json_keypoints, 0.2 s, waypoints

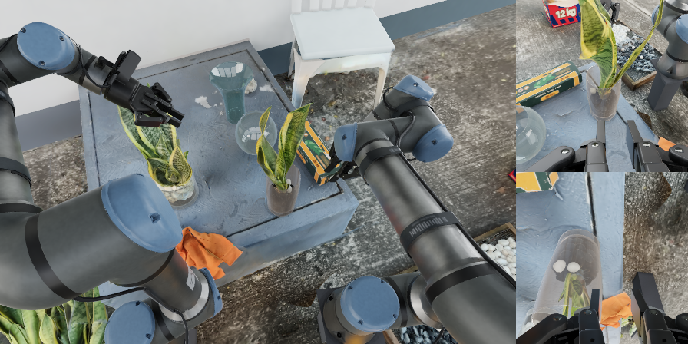R 342 -262 536, -11 48 -87, -98 -22 0, 30. L 443 143 708, -20 -78 -60, -97 24 2, 20. Camera -104 -25 1251, 55 -3 -83, -10 -99 -3
{"right": {"points": [354.6, -319.3, 640.9, 366.1, -256.7, 536.2, 317.7, -267.7, 536.0]}, "left": {"points": [467.5, 236.1, 779.3, 423.5, 147.7, 708.2, 462.8, 138.0, 707.6]}}

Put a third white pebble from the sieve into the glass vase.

{"right": {"points": [313.5, -361.4, 600.0, 326.8, -305.6, 491.7, 278.0, -316.2, 491.8]}, "left": {"points": [467.2, 236.2, 779.4, 423.3, 147.7, 708.2, 463.0, 137.9, 707.6]}}
